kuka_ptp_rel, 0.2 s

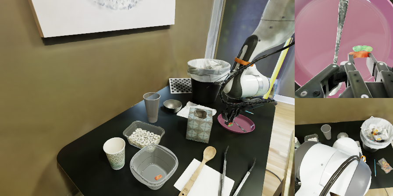R joints -24 31 -2 -145 16 177 -19, 374 -214 17, 1 -1 -100, 41 91 0, 28. Camera 214 600 562, 63 -62 -47, -72 -70 -4

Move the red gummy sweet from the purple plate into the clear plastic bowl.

PTP_REL {A1 0.03, A2 -0.31, A3 0.04, A4 -0.35, A5 0.16, A6 0.29, A7 0.15}
GRIP(0.2)
